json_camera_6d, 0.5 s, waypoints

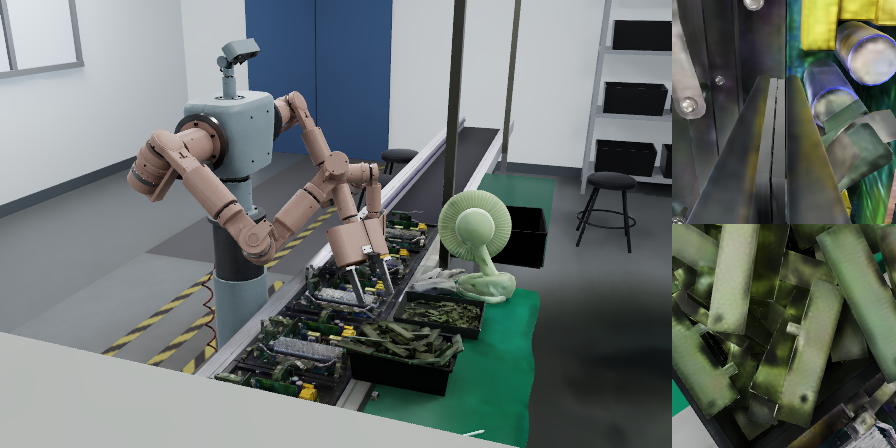R 97 173 1567, 31 93 -18, -81 17 -56, 82. L 121 145 2080, 1 94 34, -33 33 -89, 0. Camera 893, 0 -94 -34
{"right": {"position": [0.097, 0.173, 1.567], "rotation": [0.490, -0.315, -0.813, -0.815, 0.165, -0.555], "gripper": 0.082}, "left": {"position": [0.121, 0.145, 2.080], "rotation": [0.944, 0.103, -0.314, -0.331, 0.326, -0.886], "gripper": 0.000}}

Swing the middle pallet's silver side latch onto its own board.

{"right": {"position": [0.105, 0.169, 1.568], "rotation": [0.460, -0.338, -0.821, -0.829, 0.166, -0.534], "gripper": 0.082}, "left": {"position": [0.099, 0.150, 2.066], "rotation": [0.943, 0.105, -0.314, -0.331, 0.325, -0.886], "gripper": 0.000}}
